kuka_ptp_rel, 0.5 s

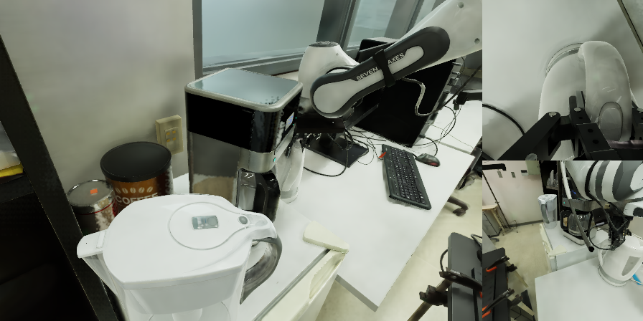R joints -24 39 12 -94 -17 137 44, 690 -173 222, 7 -7 -99, 71 70 0, 33. Camera 430 525 650, 46 -70 -55, -80 -59 7

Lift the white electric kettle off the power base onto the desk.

PTP_REL {A1 -0.56, A2 -8.65, A3 -1.23, A4 -15.27, A5 0.33, A6 6.66, A7 5.01}
GRIP(0.2)
